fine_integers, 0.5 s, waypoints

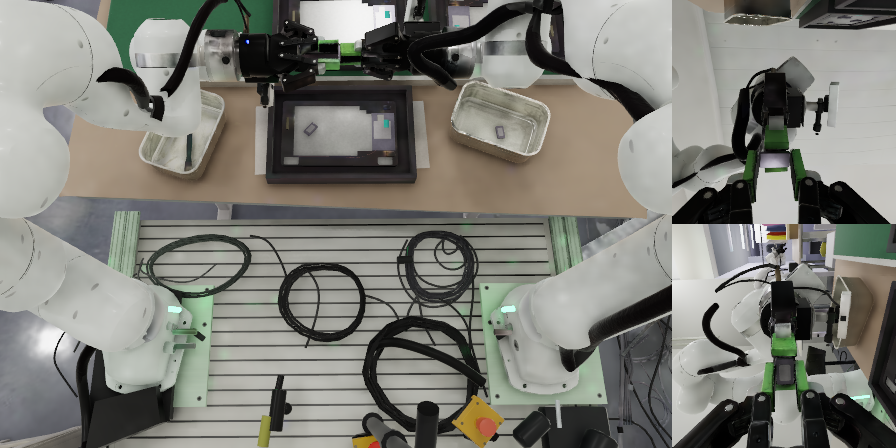R 419 -10 207, -1 100 0, 0 0 -100, 15. L 417 14 208, 1 -100 0, 100 1 0, 28. Camera -144 10 973, 31 0 -95, 0 -100 0
41913,-1036,20722,-15756,-45,43,1512,41718,1440,20819,12007,12127,-12084,2794

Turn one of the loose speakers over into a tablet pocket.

41823,-2251,20627,-15868,49,76,2657,41743,2368,20540,12300,12369,-11821,0
